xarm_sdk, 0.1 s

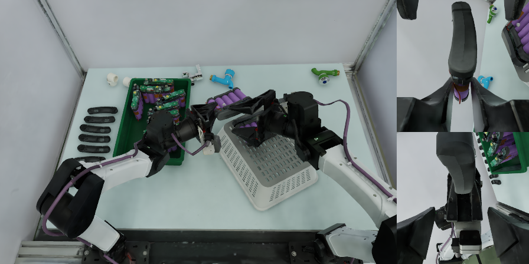R 302 -54 278, 57 75 -34, -36 -14 -92, 72. L 360 4 246, 47 -88 -2, -35 -17 -92, 22. Camera -177 4 963, 54 6 -84, 2 -100 -6
right.set_servo_cartesian([301.7, -54.2, 278.2, -110.2, 10.9, -41.4])
right.set_gripper_position(703)
left.set_servo_cartesian([360.1, 4.2, 245.5, -91.3, -22.6, -151.3])
left.set_gripper_position(211)

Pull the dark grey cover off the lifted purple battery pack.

right.set_servo_cartesian([321.8, -42.9, 275.0, -107.7, 11.9, -39.6])
right.set_gripper_position(702)
left.set_gripper_position(0)
